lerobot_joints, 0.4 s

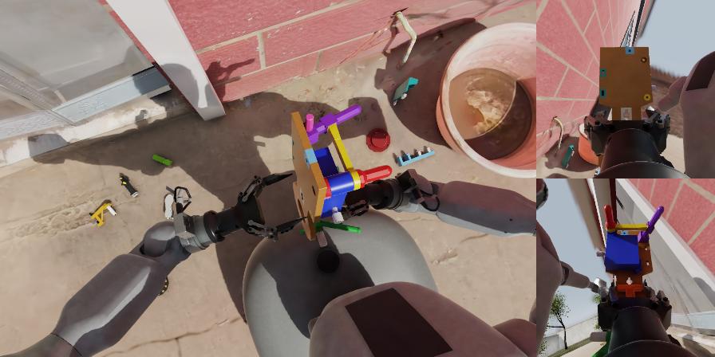R joints -48 36 -37 101 80 41 -54, 280 2 474, 25 83 50, 92 -4 -38, 60. L joints -22 -23 104 -107 -97 -39 59, 296 47 505, 4 -98 21, -92 4 38, 93. Camera 312 99 1142, 5 -2 -100, -32 -95 0
{"right_j1.pos": -48.4, "right_j2.pos": 36.4, "right_j3.pos": -37.3, "right_j4.pos": 101.1, "right_j5.pos": 79.7, "right_j6.pos": 41.0, "right_j7.pos": -54.2, "right_grip.pos": 62, "left_j1.pos": -22.2, "left_j2.pos": -22.7, "left_j3.pos": 104.2, "left_j4.pos": -107.1, "left_j5.pos": -97.0, "left_j6.pos": -38.6, "left_j7.pos": 59.3, "left_grip.pos": 96}

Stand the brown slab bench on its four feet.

{"right_j1.pos": -48.4, "right_j2.pos": 36.4, "right_j3.pos": -37.3, "right_j4.pos": 101.1, "right_j5.pos": 79.7, "right_j6.pos": 41.0, "right_j7.pos": -54.2, "right_grip.pos": 19, "left_j1.pos": -19.7, "left_j2.pos": -23.2, "left_j3.pos": 100.7, "left_j4.pos": -108.2, "left_j5.pos": -95.3, "left_j6.pos": -37.5, "left_j7.pos": 56.6, "left_grip.pos": 97}
